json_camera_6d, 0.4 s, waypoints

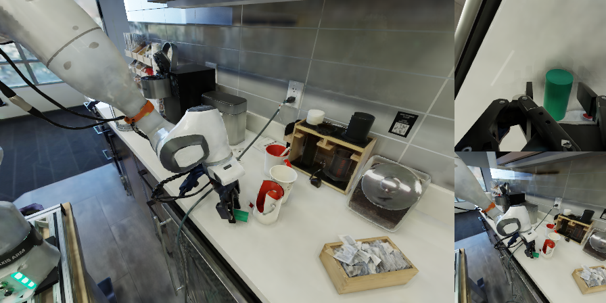R 23 194 618, 24 86 44, 28 -50 82, 55. Camera 521, 1 -84 -54
{"arm": {"position": [0.023, 0.194, 0.618], "rotation": [-0.927, 0.075, 0.368, 0.285, -0.498, 0.819], "gripper": 0.055}}

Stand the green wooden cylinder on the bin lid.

{"arm": {"position": [0.033, 0.199, 0.621], "rotation": [-0.925, 0.089, 0.368, 0.272, -0.521, 0.809], "gripper": 0.016}}
